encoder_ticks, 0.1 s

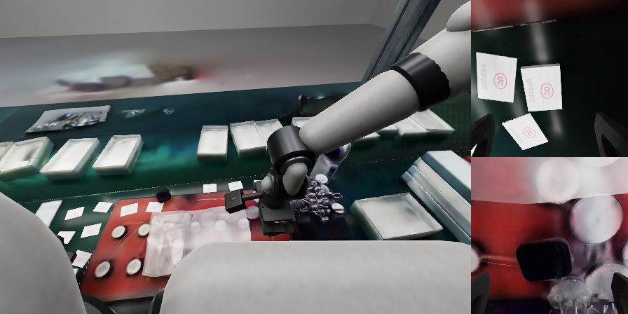R joints -101 24 -109 -122 71 48 -5, 275 -23 80, 1 1 -100, 100 9 1, 88. L joints -83 109 -113 -99 -16 -18 -41, 155 487 52, -1 1 -100, -100 3 1, 73. Torso joints 538. Base. Camera 63 59 519, 70 1 -72, 0 -100 -1
897,2317,806,658,2857,2595,1991,88,1102,3284,758,926,1869,1847,1581,73,538,0,0,2048

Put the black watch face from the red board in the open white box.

898,2317,804,658,2857,2595,1995,62,1102,3284,758,926,1869,1847,1581,74,538,0,0,2048
